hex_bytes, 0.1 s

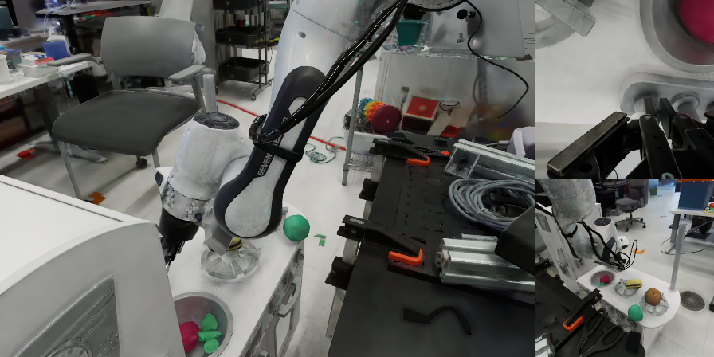R -211 537 501, -39 92 -5, -15 -12 -98, 10. Camera 598, 0 54 84, 100 0 0

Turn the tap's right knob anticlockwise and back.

7FC7E98028018026FADFE
